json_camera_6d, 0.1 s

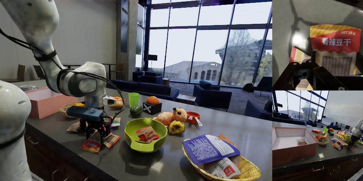R -184 227 595, -5 98 18, -96 -10 26, 70. Camera 382, 4 -97 -23
{"arm": {"position": [-0.184, 0.227, 0.595], "rotation": [-0.277, 0.162, -0.947, -0.959, -0.102, 0.264], "gripper": 0.070}}

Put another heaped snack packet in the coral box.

{"arm": {"position": [-0.181, 0.224, 0.597], "rotation": [-0.279, 0.175, -0.944, -0.959, -0.105, 0.264], "gripper": 0.063}}
